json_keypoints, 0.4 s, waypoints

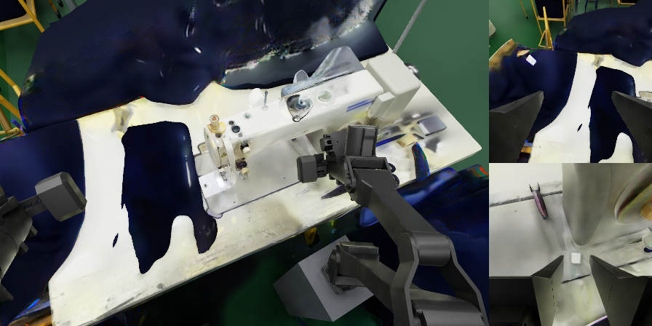R 252 -356 43, 60 -20 -77, -33 -94 -1, 32. L 348 231 280, 76 0 -65, 0 -100 0, 86. Camera 45 -3 718, 40 -21 -89, -47 -88 0
{"right": {"points": [180.3, -331.9, 135.5, 260.8, -331.5, 42.7, 243.6, -380.9, 42.3]}, "left": {"points": [256.6, 230.9, 358.1, 347.5, 177.7, 279.8, 347.5, 283.7, 279.6]}}

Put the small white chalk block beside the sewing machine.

{"right": {"points": [193.6, -332.7, 109.8, 273.9, -335.2, 16.7, 254.3, -384.8, 16.5]}, "left": {"points": [256.6, 230.7, 358.1, 347.4, 177.5, 279.9, 347.6, 283.5, 279.7]}}
